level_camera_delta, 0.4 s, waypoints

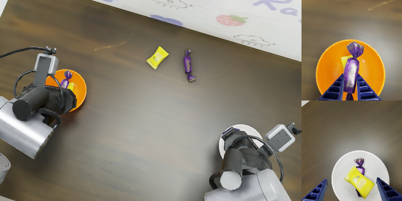R 230 883 105, 30 83 47, 65 19 -74, 72. L -228 927 248, 9 85 52, 99 1 -17, 20. Camera 1009, 0 97 23, 100 0 0

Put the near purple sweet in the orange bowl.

R500500500500500500501 L499510502501499500480
